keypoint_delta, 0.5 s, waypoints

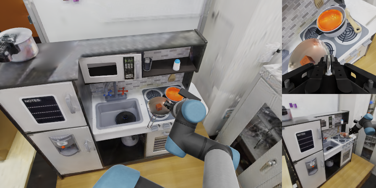R 161 680 548, -6 77 63, 85 37 -37, 7. Camera 815, 1 72 69, 100 -1 0

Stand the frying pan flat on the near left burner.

R504531511503501497492496502
